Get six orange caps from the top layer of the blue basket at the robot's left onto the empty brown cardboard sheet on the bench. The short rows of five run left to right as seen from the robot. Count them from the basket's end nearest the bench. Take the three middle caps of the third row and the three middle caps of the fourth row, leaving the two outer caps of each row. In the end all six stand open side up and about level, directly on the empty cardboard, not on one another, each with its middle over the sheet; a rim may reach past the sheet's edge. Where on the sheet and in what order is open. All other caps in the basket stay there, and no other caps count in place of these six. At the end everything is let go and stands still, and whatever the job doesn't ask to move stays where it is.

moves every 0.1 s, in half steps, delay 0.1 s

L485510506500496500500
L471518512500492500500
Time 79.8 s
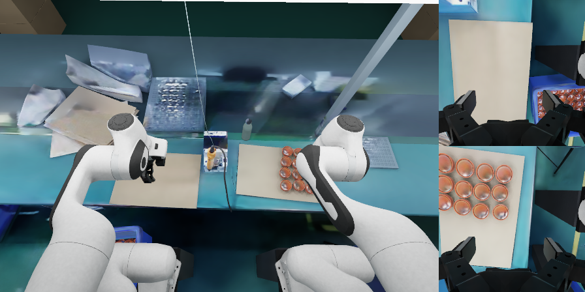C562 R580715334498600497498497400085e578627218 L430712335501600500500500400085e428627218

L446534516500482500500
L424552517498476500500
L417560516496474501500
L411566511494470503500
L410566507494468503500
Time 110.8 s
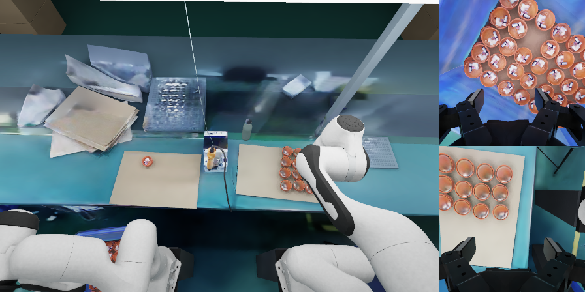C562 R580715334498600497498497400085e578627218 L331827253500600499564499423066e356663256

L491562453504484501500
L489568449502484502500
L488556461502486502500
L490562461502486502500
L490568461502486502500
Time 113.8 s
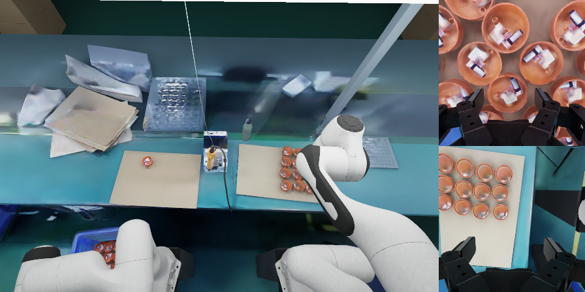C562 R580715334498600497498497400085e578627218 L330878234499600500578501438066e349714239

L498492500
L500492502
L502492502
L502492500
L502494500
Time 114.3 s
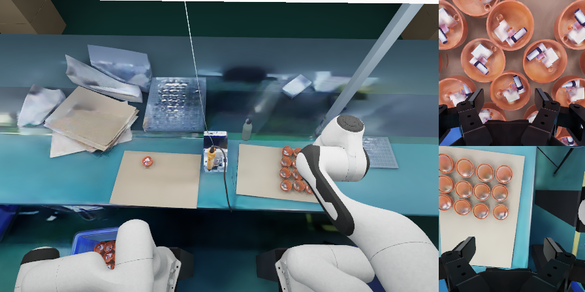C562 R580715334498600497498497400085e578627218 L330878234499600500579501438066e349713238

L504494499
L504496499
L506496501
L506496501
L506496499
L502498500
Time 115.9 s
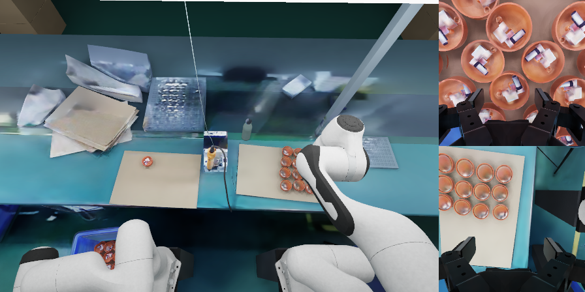C562 R580715334498600497498497400085e578627218 L330877234500600500579500438066e349713238

L495546497
L493540497
L492534497
L491528495
L491526495
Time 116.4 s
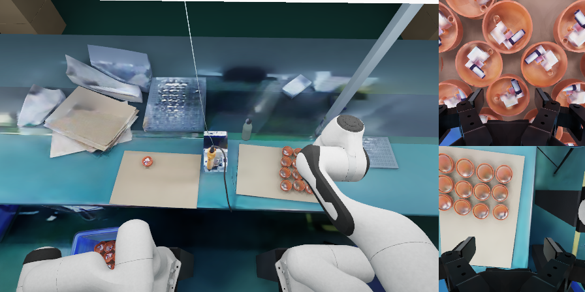C562 R580715334498600497498497400085e578627218 L331880234500600500579500438066e350716238

L491526495
L493524497500500500460
L494520499500500500460
L496512501500500500460
L498504500500500500460
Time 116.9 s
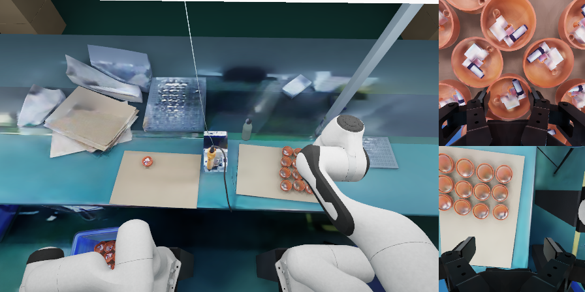C562 R580715334498600497498497400085e578627218 L330883234500600500579500438047e350718238

L498482500500500500460
L498464500500500500460
L498424500500502500460
L498386502
L499340510500506500490
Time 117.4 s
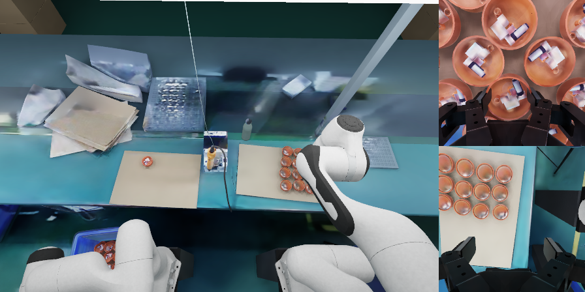C562 R580715334498600497498497400085e578627218 L328881234499600500578501438047e350715239

L510356511500506498490
L517338518502510498490
L523330531501514496490
L528364526501512496490
L528352538501514496490
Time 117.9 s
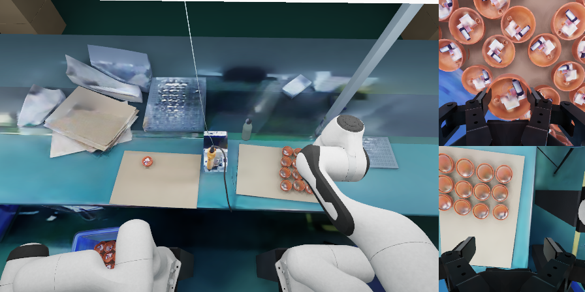C562 R580715334498600497498497400085e578627218 L325860236498600500575501434047e348696241

L526346555501516496490
L523334571501520496490
L525364559501516494490
L525362571501516494490
L525360577501518496490
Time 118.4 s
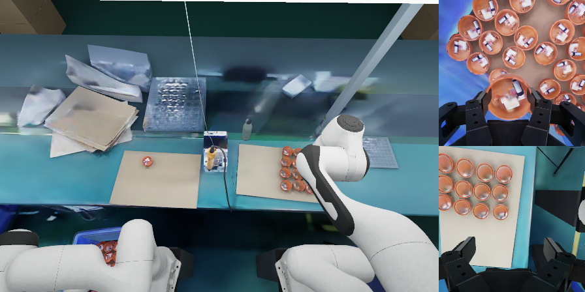C562 R580715334498600497498497400085e578627218 L323840247498600500568501426047e351676249

L525354589499520496490
L527348601499520496490
L531378574499514496490
L533376574499514496490
L537374571499514496490
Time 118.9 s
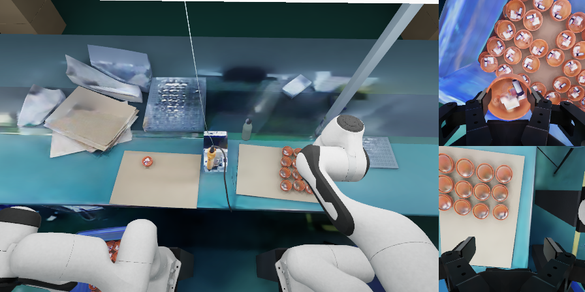C562 R580715334498600497498497400085e578627218 L320820264498600501557501418047e360657261

L538364577499518496490
L539352585500520498490
L545342588498522498490
L547378558498514498490
L552380551498514498490e612408494
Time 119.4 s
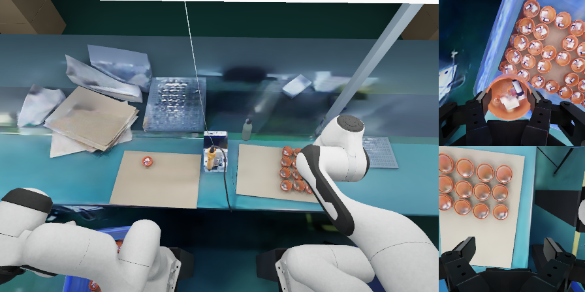C562 R580715334498600497498497400085e578627218 L320799283499600501544502410047e374642268

L560382552498516498490
L564376561498522498490
L572370576498524498490
L579368585496526501490
L584388575496524501490
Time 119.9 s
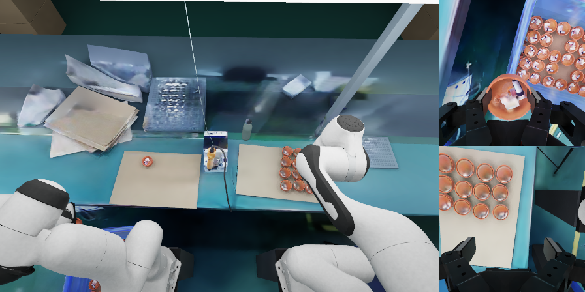C562 R580715334498600497498497400085e578627218 L324780300500600503532502405047e390630269

L582410561494520501490
L577432545494518501490
L564456521494512501490
L562466521494510501490
L564470525494510501490
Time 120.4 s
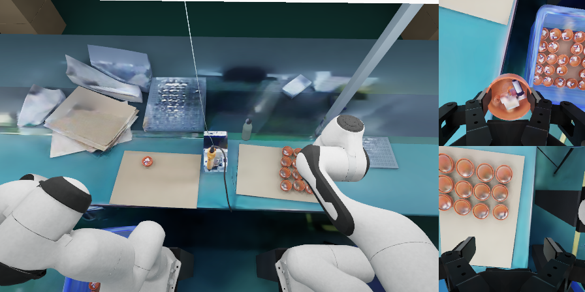C562 R580715334498600497498497400085e578627218 L333767316501600503519503402047e403624269

L570466536494512501490
L561470528494510503490
L561470532494510503490
L560472536494510503490
L563474541494510503490
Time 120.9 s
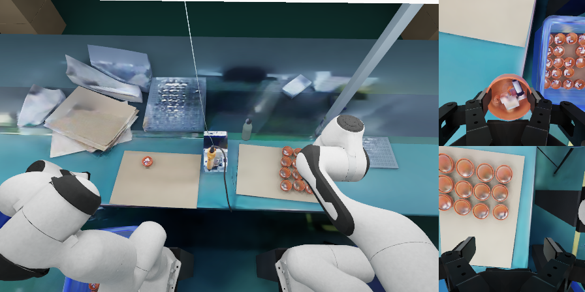C562 R580715334498600497498497400085e578627218 L342763327501600503511503401047e407623270

L551478531494508503490
L551480533494508503490
L552484535494508503490
L555486543492510503490
L547488530492508503490
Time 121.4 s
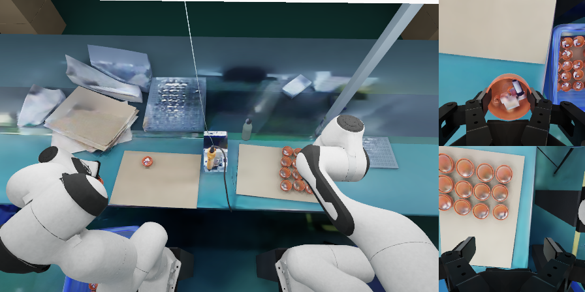C562 R580715334498600497498497400085e578627218 L350760341501600504503504400047e409623272

L547494534492508503490
L544502536492510503490
L547506544492510503490
L537512533492508503490
L538518537492508503490
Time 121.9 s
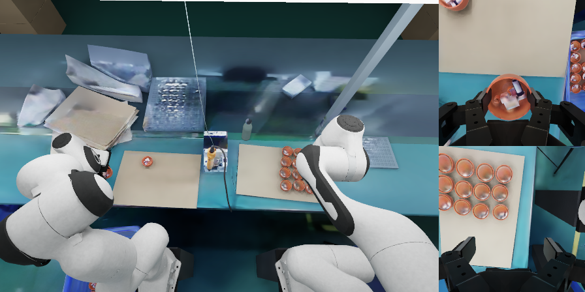C562 R580715334498600497498497400085e578627218 L360758353501600504497504400047e410624275

L538524541492508503490
L541526549492510503490
L534524538492508503490
L534534540492506503490
L534542540492506503490
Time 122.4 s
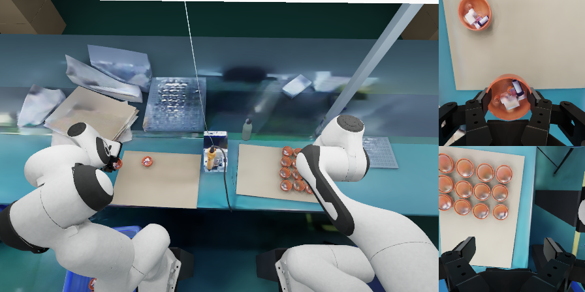C562 R580715334498600497498497400085e578627218 L368761365502600503490503401047e407626281

L537550545492508503490
L529544534494506503490
L522554527495504505490e480528545
L513560518497502505490e480528545
L506562511497502507490
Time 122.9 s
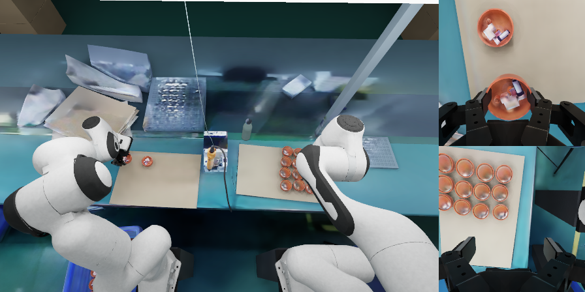C562 R580715334498600497498497400085e578627218 L375768374503600502487502401047e403631289

L503560506497502507490
L501552504497502507490
L495534497499500506490
L493526493499500506490
L490522489499500506490
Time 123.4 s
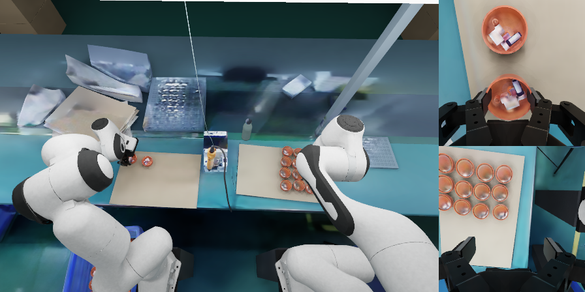C562 R580715334498600497498497400085e578627218 L377777378503600501485501401047e400636295

L490520485499500506490
L492522485499500506490
L494524487499500506490
L494524487499498508490
L494522487499498506490
